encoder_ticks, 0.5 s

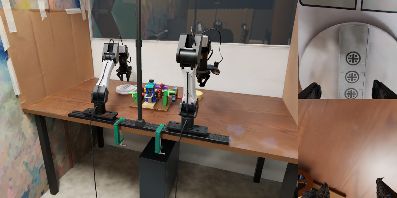R joints -5 74 69 -70 -1 59, 259 -271 206, 24 -1 -97, -88 -43 -21, 39. L joints 10 141 132 -73 3 9, 505 336 93, 14 -1 -99, 2 -100 2, 50. Camera -982 -405 575, 88 32 -36, 34 -94 0
1986,2894,2833,1250,2035,2719,39,2163,3650,3545,1220,2081,2147,50

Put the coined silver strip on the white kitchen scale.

1986,2894,2833,1250,2035,2719,40,2183,3387,3274,1323,2069,2142,50
